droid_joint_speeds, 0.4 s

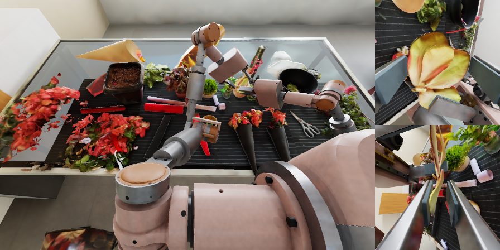R joints 133 -93 -130 -96 27 66 76, 486 84 245, 60 67 -45, -5 -53 -85, 16. L joints -129 -105 99 -91 -41 111 -38, 537 87 250, -1 -72 -69, -2 -69 72, 73. Camera 8 320 757, 50 2 -87, 2 -100 -1

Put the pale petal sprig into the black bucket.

[0.00, 0.00, 0.00, 0.00, 0.00, 0.00, 0.00, 0.84, 0.00, 0.01, -0.01, -0.02, -0.01, 0.02, 0.00, 0.00]
